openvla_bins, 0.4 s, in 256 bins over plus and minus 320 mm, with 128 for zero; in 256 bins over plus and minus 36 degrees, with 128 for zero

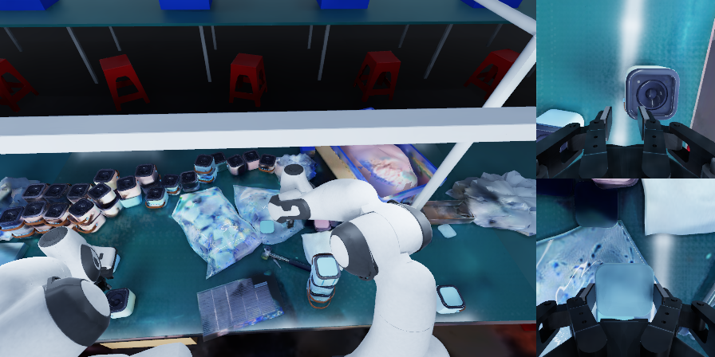R 89 181 1195, 0 65 76, 5 76 -65, 62. L -572 368 958, -1 66 76, 16 75 -65, 30. Camera 1114, 1 -65 -76

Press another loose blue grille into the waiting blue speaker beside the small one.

132 128 128 128 128 128 122 128 128 128 128 128 128 90
